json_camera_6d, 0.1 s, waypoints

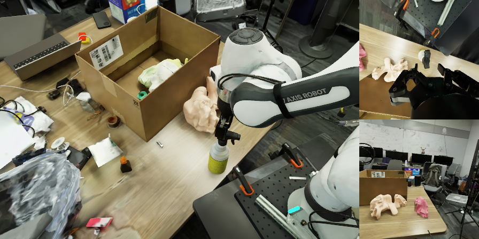R 140 31 840, 1 60 80, -43 72 -54, 65. Camera 952, 0 -59 -81
{"arm": {"position": [0.140, 0.031, 0.840], "rotation": [0.904, 0.337, -0.263, -0.427, 0.724, -0.541], "gripper": 0.065}}

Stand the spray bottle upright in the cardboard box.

{"arm": {"position": [0.143, 0.042, 0.855], "rotation": [0.915, 0.328, -0.235, -0.403, 0.734, -0.546], "gripper": 0.065}}
